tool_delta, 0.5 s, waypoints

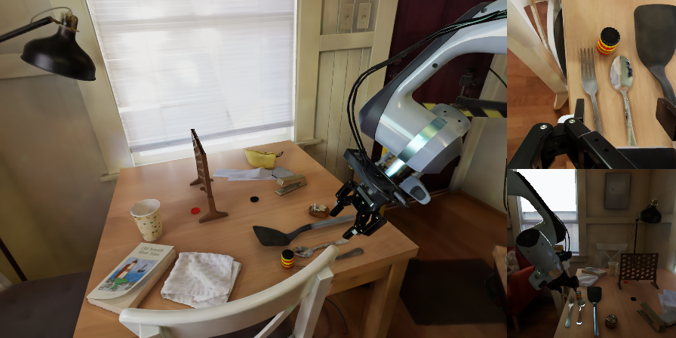R 192 457 534, -58 81 2, -21 -17 96, 71. Camera 584, -3 47 88, 100 6 0

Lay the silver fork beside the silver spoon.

R492472461502500500516
